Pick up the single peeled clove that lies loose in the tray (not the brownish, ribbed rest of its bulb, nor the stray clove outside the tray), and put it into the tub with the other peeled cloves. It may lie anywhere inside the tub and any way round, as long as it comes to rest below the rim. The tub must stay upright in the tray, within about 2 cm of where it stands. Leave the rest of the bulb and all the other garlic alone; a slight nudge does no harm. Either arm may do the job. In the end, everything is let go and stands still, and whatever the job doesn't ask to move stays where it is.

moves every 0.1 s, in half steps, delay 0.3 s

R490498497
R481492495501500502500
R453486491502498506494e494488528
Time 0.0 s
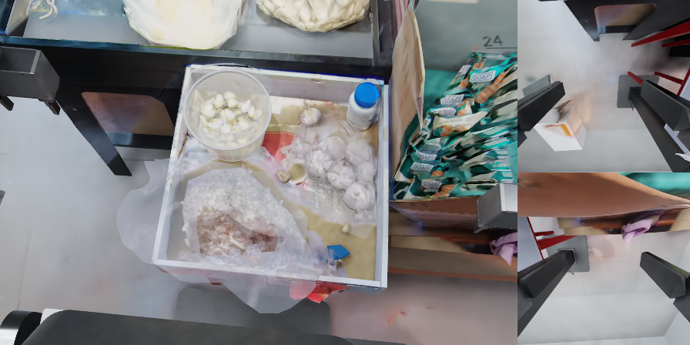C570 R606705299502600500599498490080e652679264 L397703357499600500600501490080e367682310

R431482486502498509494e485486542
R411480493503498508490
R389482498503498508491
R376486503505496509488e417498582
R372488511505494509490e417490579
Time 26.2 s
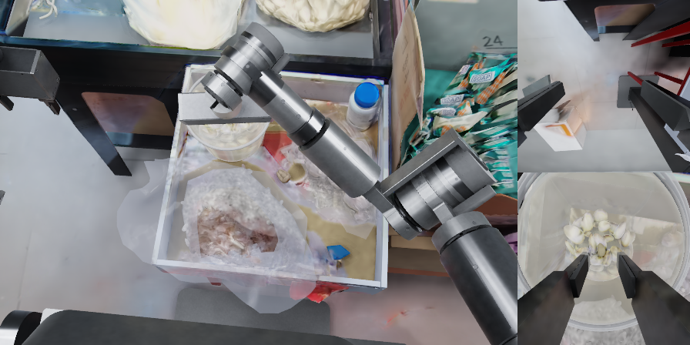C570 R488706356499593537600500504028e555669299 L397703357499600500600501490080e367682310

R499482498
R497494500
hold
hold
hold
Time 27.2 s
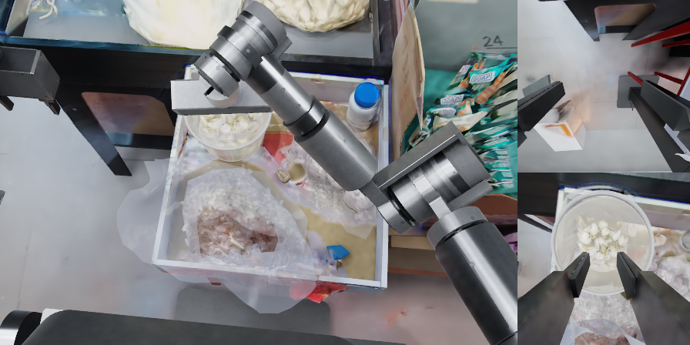C570 R488695354498593537600500504028e552665300 L397703357499600500600501490080e367682310

hold
hold
hold
hold
hold
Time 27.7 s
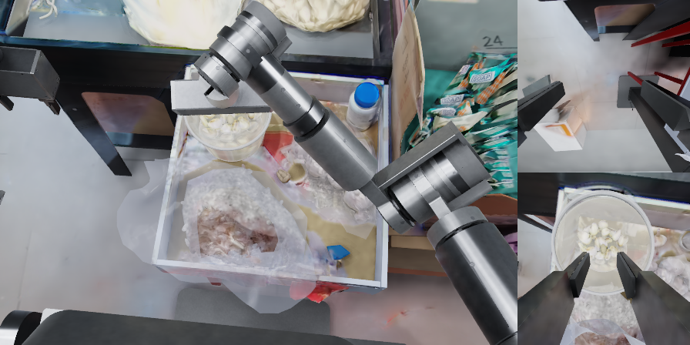C570 R488695354498593537600500504028e552665300 L397703357499600500600501490080e367682310

hold
hold
hold
hold
hold
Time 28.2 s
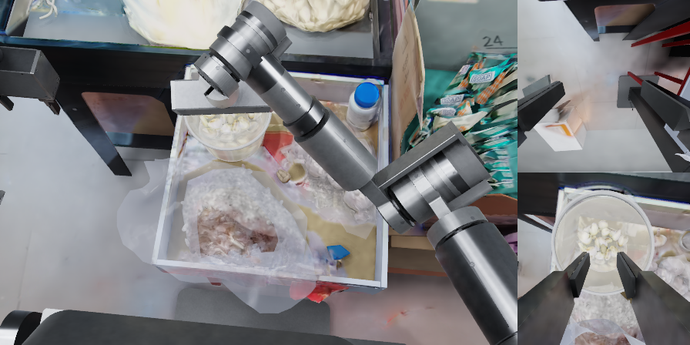C570 R487695354498593537600500504028e552665300 L397703357499600500600501490080e367682310

done
